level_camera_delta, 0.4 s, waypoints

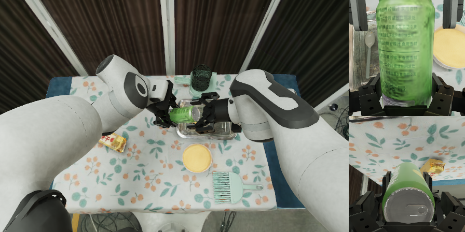R 53 709 310, -80 58 15, -19 -1 -98, 81. L -1 753 320, 58 81 -13, -21 0 -98, 54. Camera 911, -1 92 39, 100 1 0

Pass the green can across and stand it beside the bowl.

R498501502501503499442 L500500501500500500460
